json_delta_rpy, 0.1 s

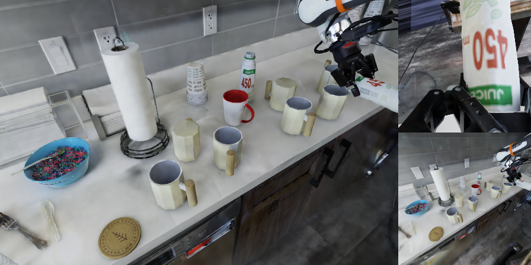R 455 -233 149, -72 -2 -69, 15 97 -18, 57. Camera 187 505 521, 67 -36 -65, -51 -86 -5

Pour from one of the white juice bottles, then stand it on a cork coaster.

{"arm": {"position": {"x": -0.6, "y": 0.4, "z": -4.0}, "rotation": {"roll": -0.6, "pitch": -3.9, "yaw": 0.2}, "grip": 0.20}}
